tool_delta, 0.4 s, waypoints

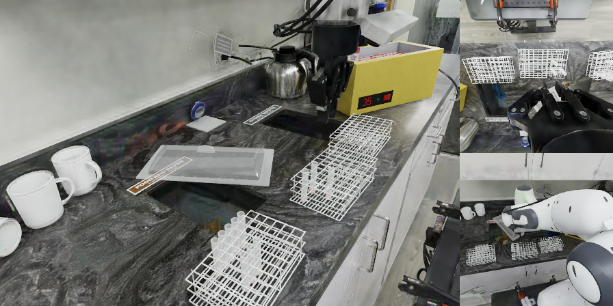R 169 240 557, 0 100 3, -65 2 -76, 27. Camera 414, -3 49 87, 100 7 0

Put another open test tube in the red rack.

R499534554497503501499
